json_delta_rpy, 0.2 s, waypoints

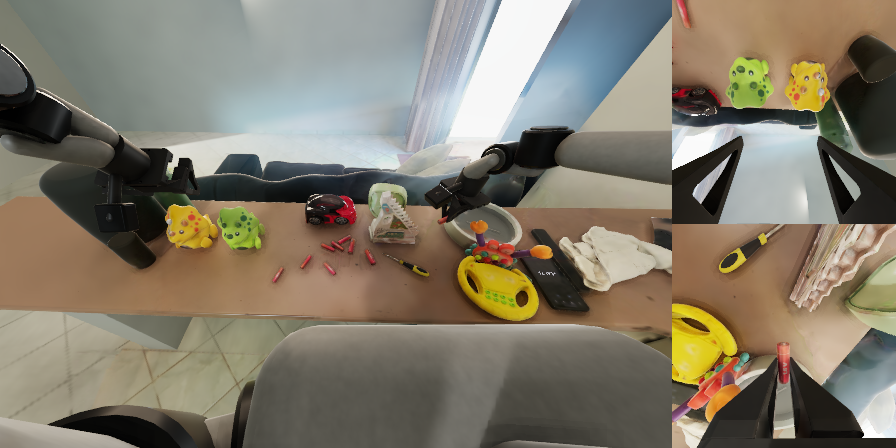R 466 -240 93, -2 8 -100, 91 41 2, 13. L 408 387 228, 46 2 -89, -3 100 1, 90. Base. Camera 64 61 491, 69 -1 -73, 0 -100 0

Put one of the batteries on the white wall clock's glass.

{"right": {"position": {"x": 8.0, "y": -28.3, "z": -8.8}, "rotation": {"roll": 0.1, "pitch": 1.1, "yaw": -6.1}, "grip": 0.00}, "left": {"position": {"x": 0.0, "y": -0.1, "z": -0.2}}}
